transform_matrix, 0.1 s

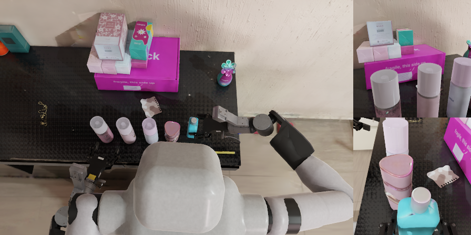R 329 -49 102, 11 89 -44, 99 -12 1, 54. L 228 267 117, 93 -28 -24, -29 -96 0, 70. Camera -32 26 1107, 37 -1 -93, 2 -100 2
right matrix: 0.044 0.993 0.111 0.329 0.438 -0.119 0.891 -0.049 0.898 0.009 -0.440 0.102; gripper: 0.054
left matrix: 0.234 -0.290 0.928 0.228 -0.070 -0.957 -0.281 0.267 0.970 0.001 -0.245 0.117; gripper: 0.070

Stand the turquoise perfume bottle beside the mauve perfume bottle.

right matrix: 0.052 0.992 0.116 0.308 0.441 -0.127 0.889 -0.052 0.896 0.005 -0.444 0.084; gripper: 0.043
left matrix: 0.234 -0.289 0.928 0.228 -0.071 -0.957 -0.280 0.267 0.970 0.000 -0.244 0.117
